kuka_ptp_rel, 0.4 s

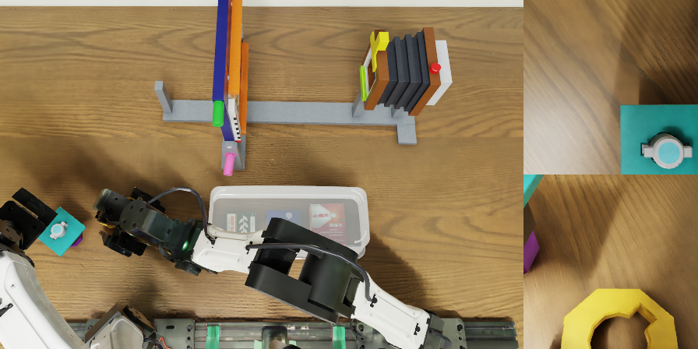R joints 69 136 83 22 2 -1, 231 320 31, 34 78 -52, 92 -40 1, 73. L joints 46 60 52 -53 -3 -6, 167 441 168, 27 38 -88, 81 -59 0, 93. Camera 22 31 890, 33 -1 -94, 0 -100 1

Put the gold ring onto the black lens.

R: PTP_REL {A1 0.02, A2 2.08, A3 2.74, A4 -0.68, A5 0.03, A6 0.01}
R: GRIP(73.7)
L: PTP_REL {A1 0.04, A2 -0.08, A3 -0.02, A4 -0.09, A5 0.10, A6 0.09}
L: GRIP(92.6)
